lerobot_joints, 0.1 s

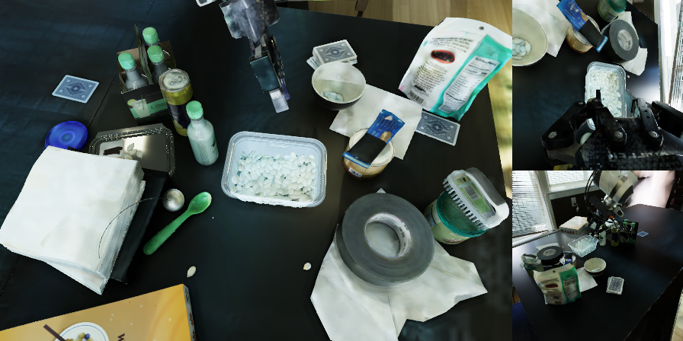R joints -9 20 6 -124 75 159 20, 647 -8 169, 50 36 -79, 86 -11 50, 44. Camera 999 -49 594, -46 0 -89, 0 100 0
{"j1.pos": -8.6, "j2.pos": 19.6, "j3.pos": 6.1, "j4.pos": -123.6, "j5.pos": 75.3, "j6.pos": 158.6, "j7.pos": 19.8, "grip.pos": 50}

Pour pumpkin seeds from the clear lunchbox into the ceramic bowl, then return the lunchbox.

{"j1.pos": -8.7, "j2.pos": 18.9, "j3.pos": 6.0, "j4.pos": -124.4, "j5.pos": 74.9, "j6.pos": 157.9, "j7.pos": 20.1, "grip.pos": 50}
